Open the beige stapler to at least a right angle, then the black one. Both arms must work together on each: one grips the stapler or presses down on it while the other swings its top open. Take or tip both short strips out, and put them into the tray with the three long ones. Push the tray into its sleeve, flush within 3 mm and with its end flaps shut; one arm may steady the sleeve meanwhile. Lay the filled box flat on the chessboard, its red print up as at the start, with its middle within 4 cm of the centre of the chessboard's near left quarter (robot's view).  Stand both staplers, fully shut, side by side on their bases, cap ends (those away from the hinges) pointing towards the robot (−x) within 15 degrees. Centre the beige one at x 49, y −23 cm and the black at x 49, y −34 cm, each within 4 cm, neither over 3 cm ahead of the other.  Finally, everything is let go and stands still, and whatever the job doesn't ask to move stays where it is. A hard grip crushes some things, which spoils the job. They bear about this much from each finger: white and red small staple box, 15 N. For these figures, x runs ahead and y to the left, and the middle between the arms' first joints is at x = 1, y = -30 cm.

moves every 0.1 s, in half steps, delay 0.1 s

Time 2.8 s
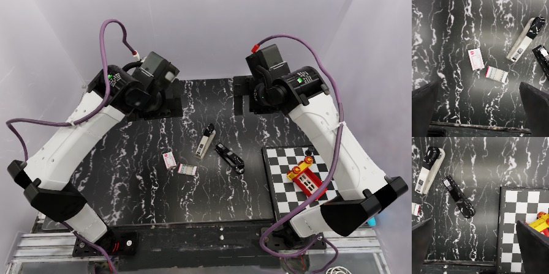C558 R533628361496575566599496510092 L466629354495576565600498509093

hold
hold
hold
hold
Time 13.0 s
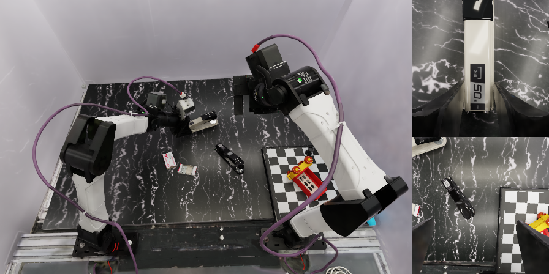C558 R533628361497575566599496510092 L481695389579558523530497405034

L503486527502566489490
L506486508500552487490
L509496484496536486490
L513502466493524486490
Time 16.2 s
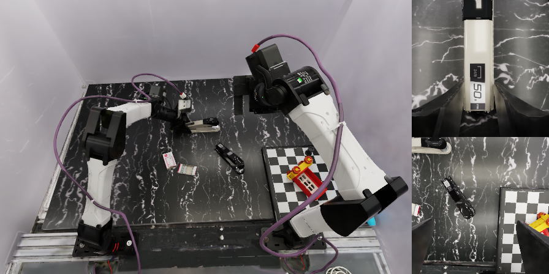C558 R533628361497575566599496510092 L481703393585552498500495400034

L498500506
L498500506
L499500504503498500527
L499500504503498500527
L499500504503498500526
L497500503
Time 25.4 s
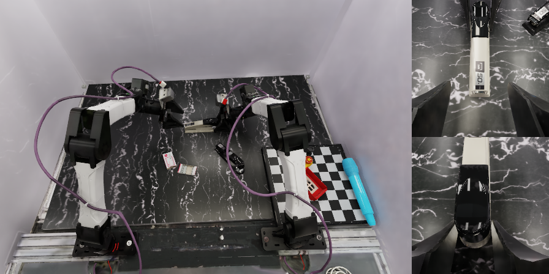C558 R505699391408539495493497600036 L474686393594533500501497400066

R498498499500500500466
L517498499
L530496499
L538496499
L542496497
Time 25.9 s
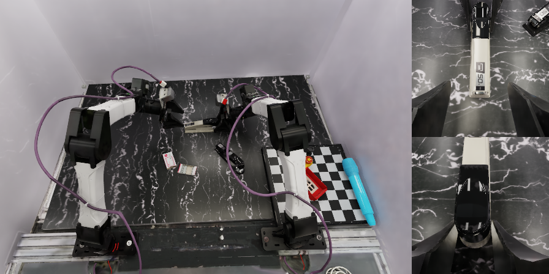C558 R505699391408539495493497600036 L476685393594533500501497400066

L539498497
L533500499
L527504499
L528504498
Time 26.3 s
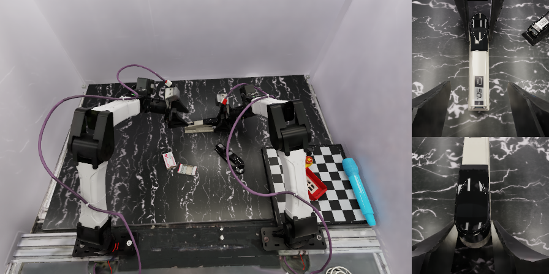C558 R505699391408539495493497600036 L480685393594533500501497400066

L530506496
L528508495
L522510495
L515512495
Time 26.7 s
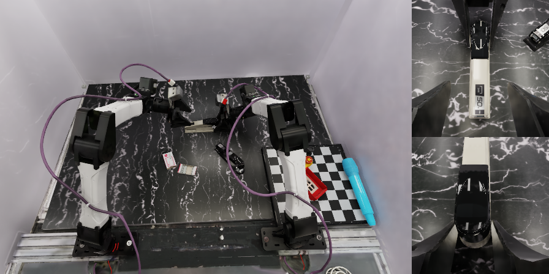C558 R505699391408539495493497600036 L483684393594533500501498400066

L510512495
L510512495
L508512494
L508512494
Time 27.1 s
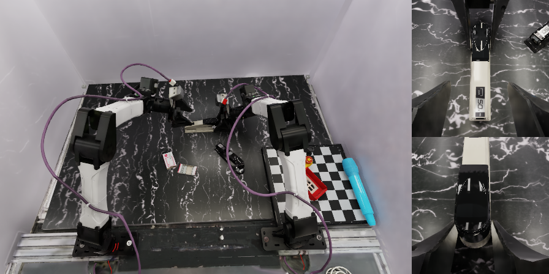C558 R505699391408539495493497600036 L483684394594533500501498400066

L509512492
L507512492
L502510494
L500506497
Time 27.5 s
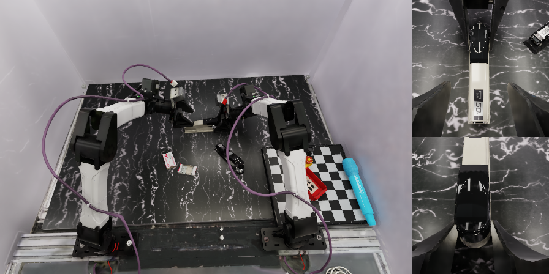C558 R505699391408539495493497600036 L485685393594533500501497400066

hold
hold
hold
hold
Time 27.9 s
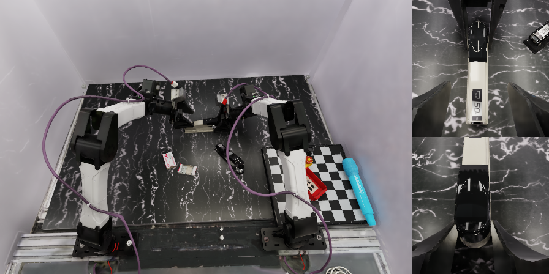C558 R505699391408539495493497600036 L484686393594533500501497400066

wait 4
L520508501
L541518504
L560528504
L574536503
L556524506
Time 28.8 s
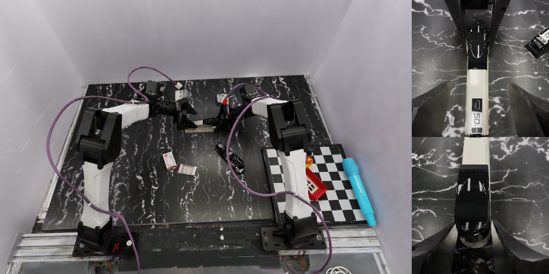C558 R505699391408539495493497600036 L491690392594534499500495400066

L548512512
L538500520507498498500
L540496524508498499500
L536492520507500498500
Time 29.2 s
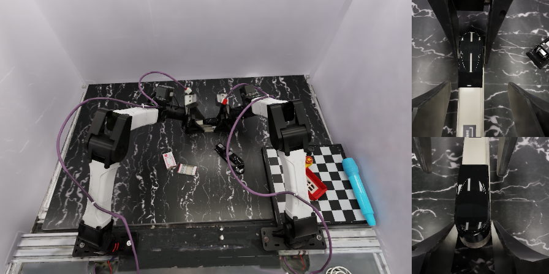C558 R505699391408539495493497600036 L496695392594535498500494400066

L535488517507500498500
L531484516508500497500
L530484518508500497500
L525484517508500497500
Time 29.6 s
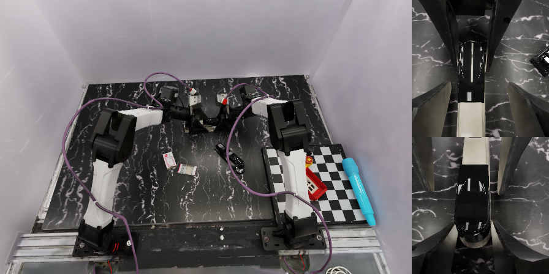C558 R505699391408539495493497600036 L500696392594535498500494400066

L527484515508500497500
L527482515507500498500
L528482516508500497500
L528482516508500497500
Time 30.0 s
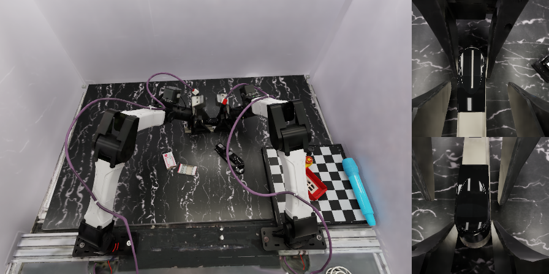C558 R505699391408539495493497600036 L502696392594535498500494400066

L522484514507500498500
L517484514507498498500
L514480515507498498492
L511480515507500498492
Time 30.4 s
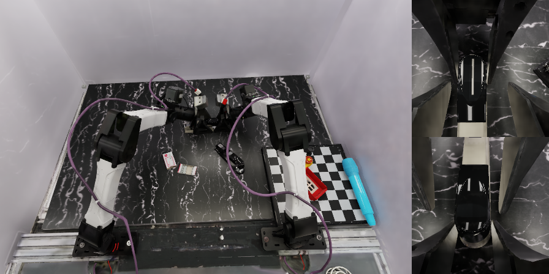C558 R505699391408539495493497600036 L504697392594535498500494400064

L512480513507500498485
L512480513508500497485
L511484509507500498485
L506492505504500498485
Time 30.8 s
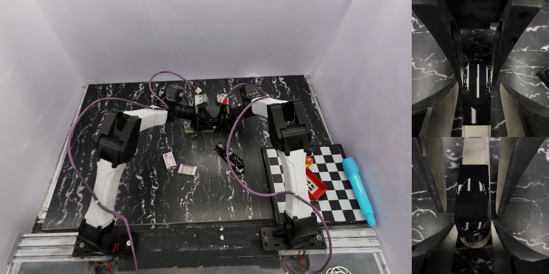C558 R505699391408539495493497600036 L505695393594534499500496400044

L505494504503500500485
L502496504501500498485
L500498503500500500485
L499500502500500500486
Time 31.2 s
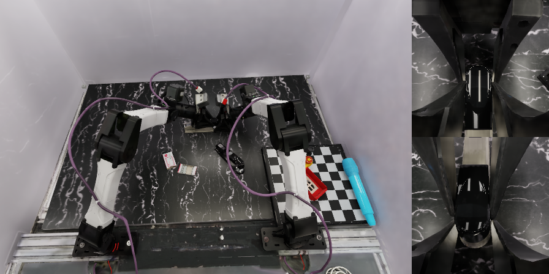C558 R505699391408539495493497600036 L505694394594534499500497400029

L499500502500500500492
L499500502500500500492
L499500502500500500492
hold
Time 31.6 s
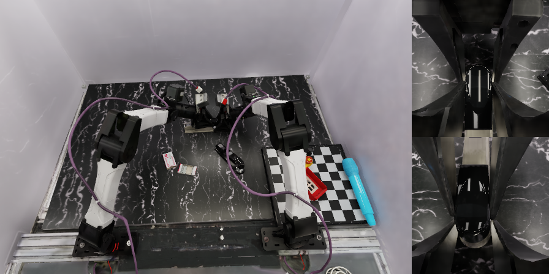C558 R506699391408539495493497600036 L506694394594534499500497400029

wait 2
L494490500
L493478499
L487462500500500503490
L482446500
L469426499500500506490
L459406499503500505490
L446390498503500505490
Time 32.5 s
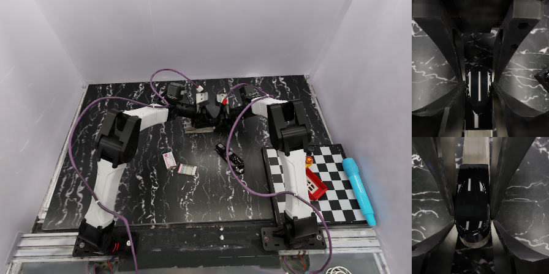C558 R505699390408539494493498600036 L505693393593537497499494400029

L432372499506500505490
R505502507 L418368500507498504490
R509500508 L405374500507498504490
R509500508 L394392501507496504490
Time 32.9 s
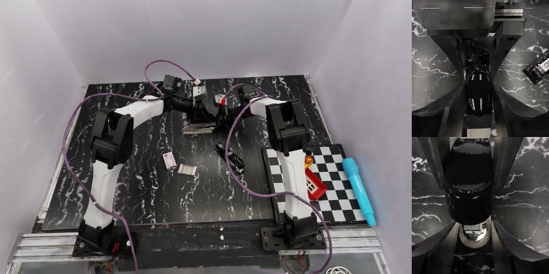C558 R504699389408539493492498600036 L499682393592539496498494400029

R508500507 L387410500506496505490
R508500507 L381432500506496508490
R508500507 L377448499505494512490
R506500505 L372466498505494515490
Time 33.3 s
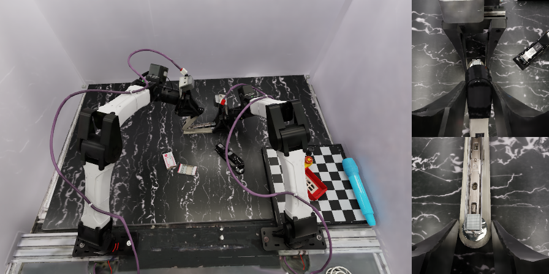C558 R504699390408539494492498600036 L488672393592538494496495400029

R505500504 L371480497504492517490
L369498496503492518490
L371514494501492520490
R497500497 L376530491501494520490
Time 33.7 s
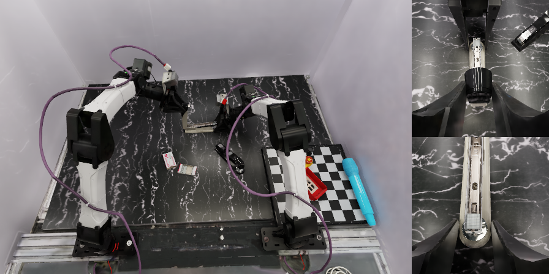C558 R505699391408539495493497600036 L474668393592539496497496400028

R494500498 L380542489500494521490
R494500498 L389556488500496521490
R494500498 L396566489499496520490
R494500498 L404578492499498520490
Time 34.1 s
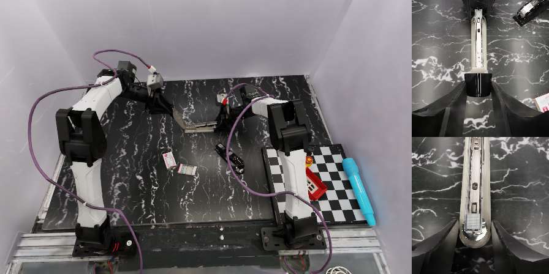C558 R506699391408539495493497600036 L461671393590543498499497400028

R494500498 L410588491497498519490
R495500496 L418600490497500519490
R495500496 L424612490499500520490
R494500498 L437616488499500520490
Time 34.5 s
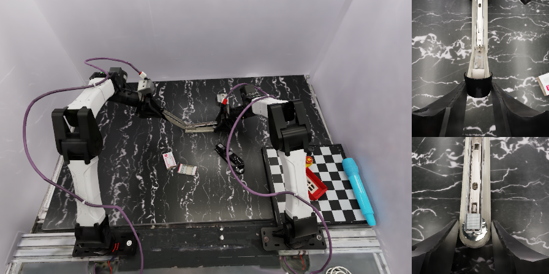C558 R506699391408539495494497600036 L452678393589545499500497400028

R493500496 L448618487497500521490
R494500495 L464608487497502519490
R497500497 L475596489497504516490
R497500497 L485574487498504511490
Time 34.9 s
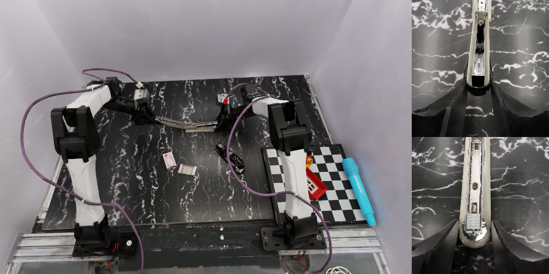C558 R506699391408539496494497600036 L445690393586551500502498400027

R495500496 L492554485498504509490
R494500495 L494536482498502506540
R494500495 L499526483496502505540
R494500495 L500522482496502502537
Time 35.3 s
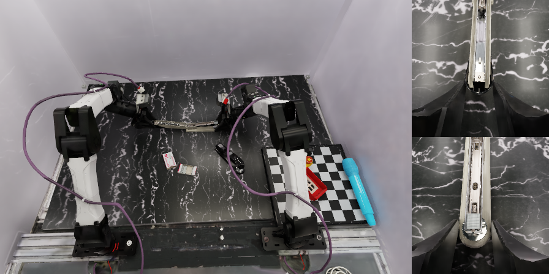C558 R506699391408539496494496600036 L444694394584554501502500400064

R495500496 L501516477492502501507
R497500497 L502514476493502499500
L503506484493502499500
L503502487
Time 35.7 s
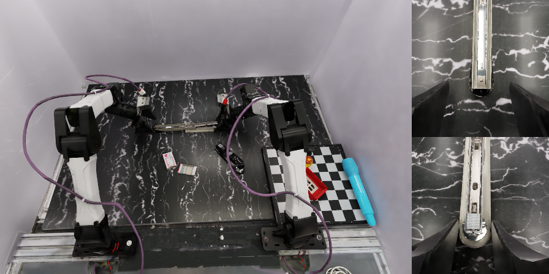C558 R506699391408539495493496600036 L443697392584555500501498400070

L502496494
L524484497498500499509
L543474500498500499509
L570474502500500497510
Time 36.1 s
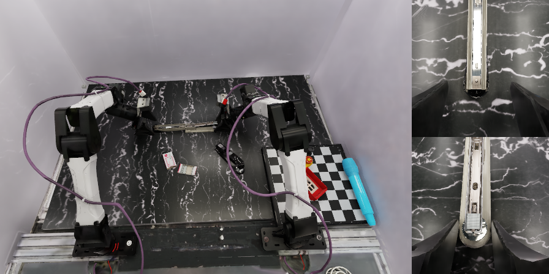C558 R506699391408539495493496600036 L445697391584555498500496400078

L584472506
L592474513504496493500
L592468519508494491500
L566460525511492491500
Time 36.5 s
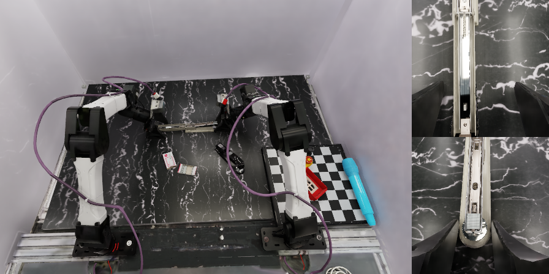C558 R506699391408539495493496600036 L459701389584554493497491400081

L567458529512492489500
L572456533513492488500
L563456528512494489500
L567458523510496488500
